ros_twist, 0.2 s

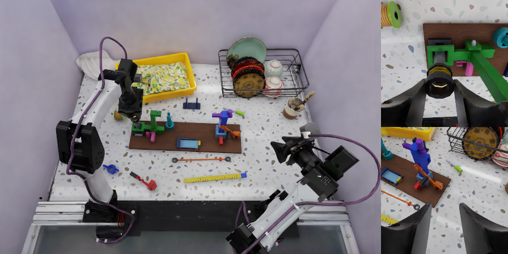R 190 -294 247, 88 42 -21, 43 -90 -1, 39. L 358 232 140, 25 -2 -97, -3 -100 1, 38. Camera -159 8 966, 49 -1 -87, 0 -100 1

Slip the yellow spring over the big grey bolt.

right_twist: {linear: {x: 0.000, y: 0.000, z: 0.000}, angular: {x: 0.00, y: 0.00, z: 0.00}}
right_gripper: {position: 0.040}
left_twist: {linear: {x: -0.001, y: -0.001, z: -0.055}, angular: {x: -0.01, y: -0.04, z: 0.00}}
left_gripper: {position: 0.023}
